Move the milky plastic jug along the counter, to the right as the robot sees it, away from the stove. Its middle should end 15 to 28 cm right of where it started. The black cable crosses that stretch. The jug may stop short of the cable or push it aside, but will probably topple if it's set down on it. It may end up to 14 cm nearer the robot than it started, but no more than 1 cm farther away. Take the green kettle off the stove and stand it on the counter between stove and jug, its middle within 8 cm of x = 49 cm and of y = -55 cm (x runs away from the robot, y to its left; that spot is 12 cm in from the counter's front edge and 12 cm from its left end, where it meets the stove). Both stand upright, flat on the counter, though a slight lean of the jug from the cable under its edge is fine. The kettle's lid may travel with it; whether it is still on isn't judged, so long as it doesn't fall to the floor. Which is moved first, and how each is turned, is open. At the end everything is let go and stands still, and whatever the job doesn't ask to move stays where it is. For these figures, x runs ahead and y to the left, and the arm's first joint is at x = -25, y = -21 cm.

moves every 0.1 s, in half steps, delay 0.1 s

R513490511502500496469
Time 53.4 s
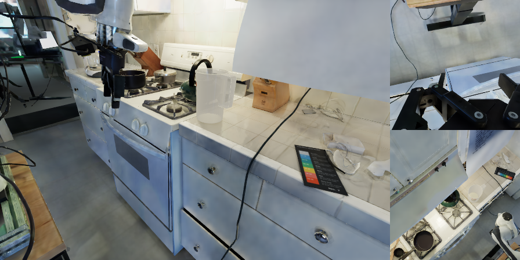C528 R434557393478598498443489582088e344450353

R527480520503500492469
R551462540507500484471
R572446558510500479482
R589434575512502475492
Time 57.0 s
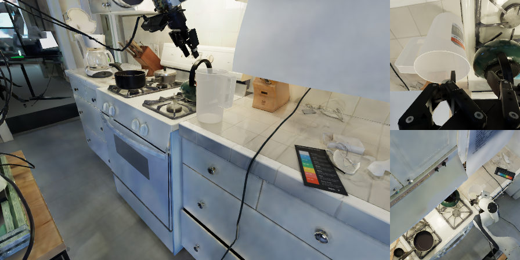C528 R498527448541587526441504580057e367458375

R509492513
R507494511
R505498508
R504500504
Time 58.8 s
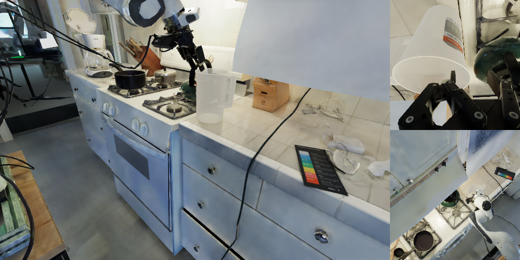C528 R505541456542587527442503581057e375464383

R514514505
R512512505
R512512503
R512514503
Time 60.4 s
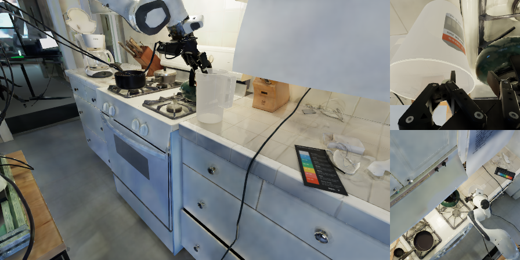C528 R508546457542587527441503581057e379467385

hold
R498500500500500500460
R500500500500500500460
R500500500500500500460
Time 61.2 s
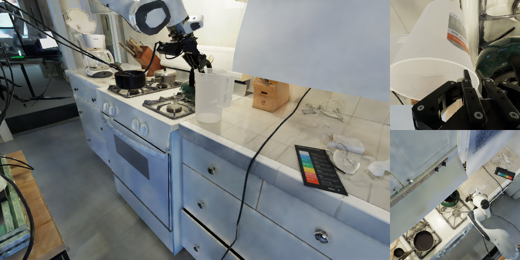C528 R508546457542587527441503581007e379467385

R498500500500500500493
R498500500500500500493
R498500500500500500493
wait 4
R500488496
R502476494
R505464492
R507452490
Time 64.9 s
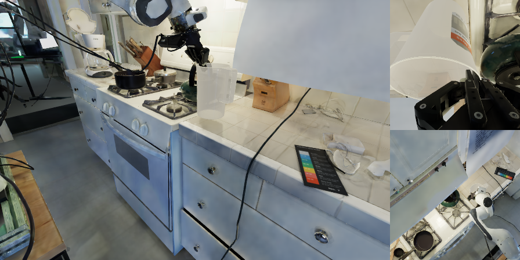C528 R513540448543587525441505581007e380467382

R569494431
R567494441
R566494445
R568496447
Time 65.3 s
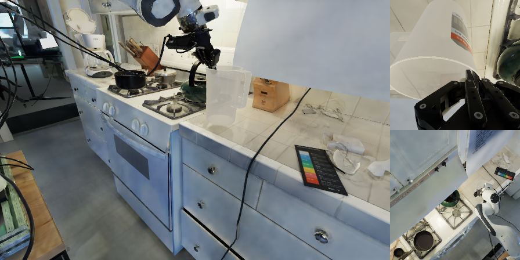C528 R521540437543587524442506581007e383468380

R570496445506498502493
R572496443506498502493
R572494443506498502493
R572494445506498502493
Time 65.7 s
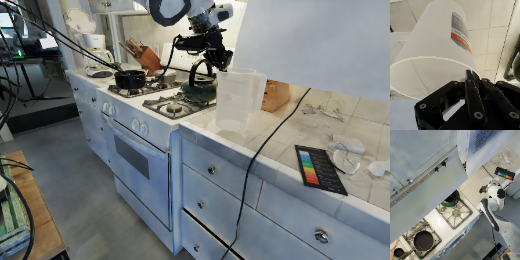C528 R530540425543587524442506581007e388471377

R570498451508498501493
R565500459508498501493
R559502466508498501493
R546502481508498501493
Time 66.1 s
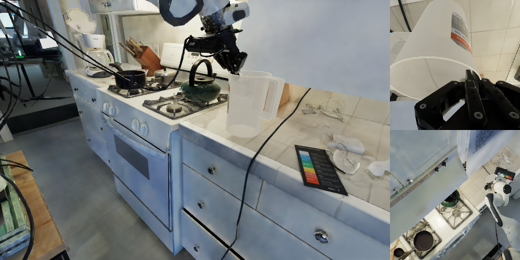C528 R538540415542587524442506581007e394475375

R537506491508498501493
R530510498508498501493
R524512502508498501493
R522512502506498500493
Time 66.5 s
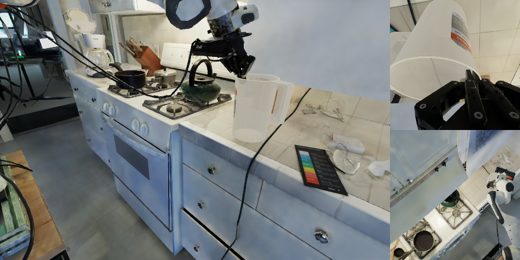C528 R542542412542587524442506581007e397478374

R520510502506498500493
R518504503508498501493
R516506505508498501493
R514508507508498501493
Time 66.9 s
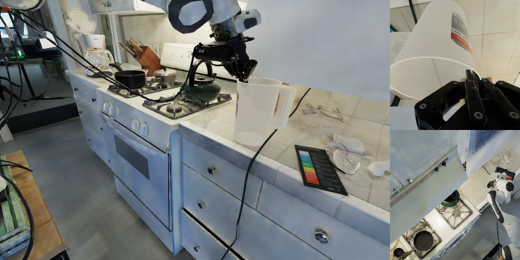C528 R543545411542588524442506581007e398480374

R512510507508500501493
R511506509508500501493
R511504509508500499493
R511504511508500499493
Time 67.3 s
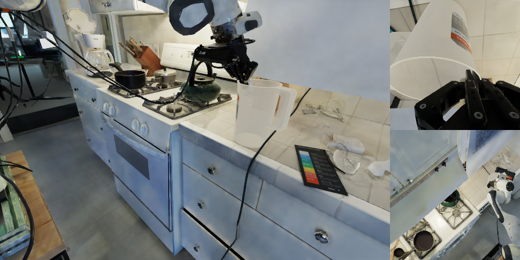C528 R543546411542588524442506581007e399480374

R511504511508500499493
R511504511508500499493
R511504511508500499493
R511504509506500498493
R510504507
R506504504
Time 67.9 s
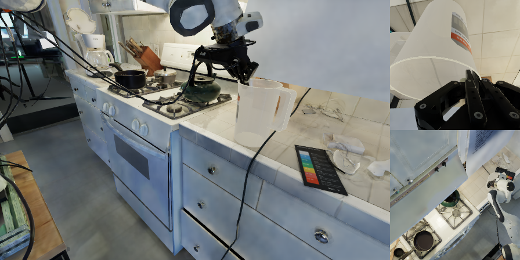C528 R544546412542587527442503581007e399481374

R504504502
hold
hold
hold
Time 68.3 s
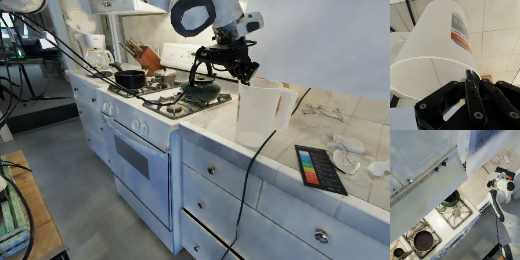C528 R544546412542586527442503581007e400482374

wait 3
R500502500500500502540
R500502500500500502540
R498490498500500502540
R496472498500500500540
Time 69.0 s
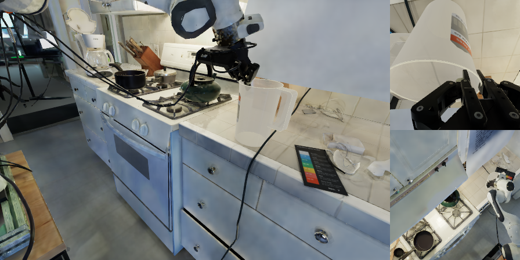C528 R545548412542587527442503581027e400482374

R490438497500500500540
R484414497500500500534
R463392513500498502525
R442378526500496504515
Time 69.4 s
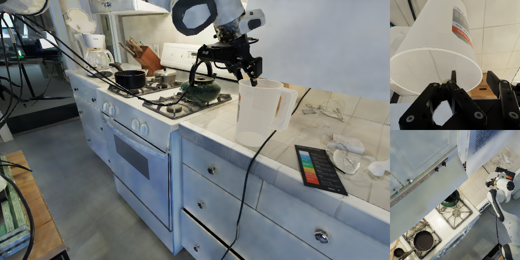C528 R546541413544585528441504581065e399481374

R426396547502494504506
R417418562502494504500
R415446566502494504500
R413472568500494504500
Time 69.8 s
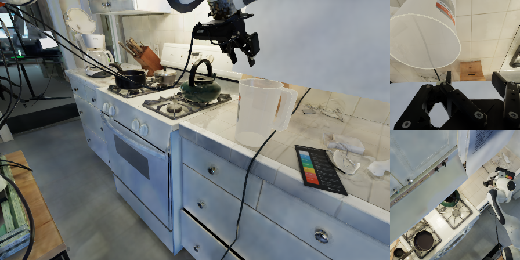C528 R539527425543584533436503577070e394476375

R413482566500494504500
R417486564502494502500
R417486564502494500500
R417484564502494500500
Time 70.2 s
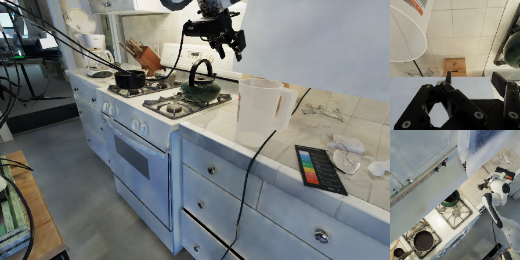C528 R532527436542583537432502574070e391473377

R417484564502494500500
R417482564502494498500
R417482564502494498500
R417484564502494498500
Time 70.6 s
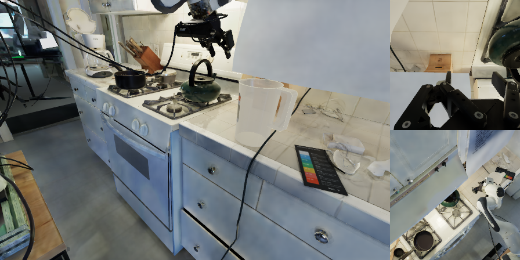C528 R524527449541581541428501570070e387470379

R417484564502494500500
R419484564504494500500
R421482562504494500500
R423482562504494498500
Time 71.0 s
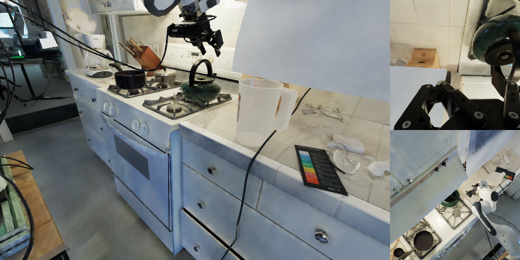C528 R516527462540580545424501565070e383469381

R425482565504494498500
R427484567504496500500
R435486569504494500500
R442486572504494500500
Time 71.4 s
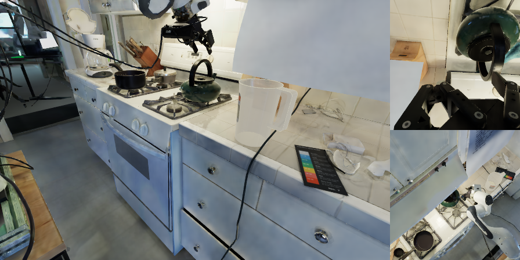C528 R508526475539578549421501561070e381468383

R453486569504496498500
R466488548
R481492543
R491492537
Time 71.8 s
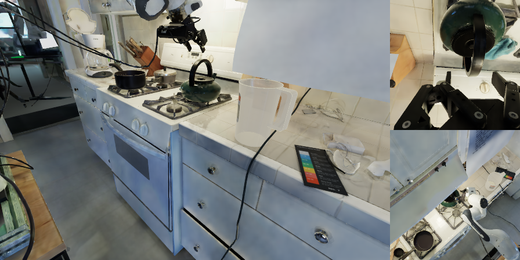C528 R503526484538577552419500558070e380469386

R497490538
R499490536
R500490530
R502490524
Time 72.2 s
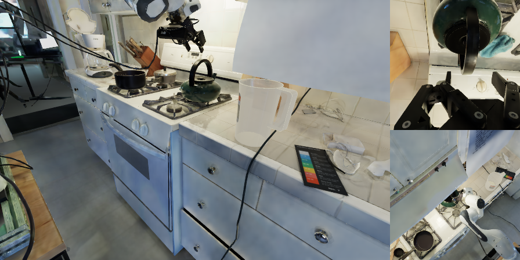C528 R502527490537576553419499558070e381471388

R503488518
R505488516
R503488514
R503488514
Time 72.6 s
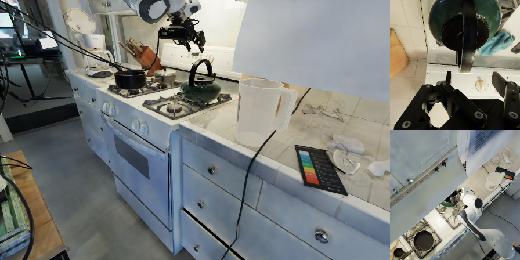C528 R503527494538576553419500558070e383473390

R501488508
R500488504
R498488498
R496488494494502502500
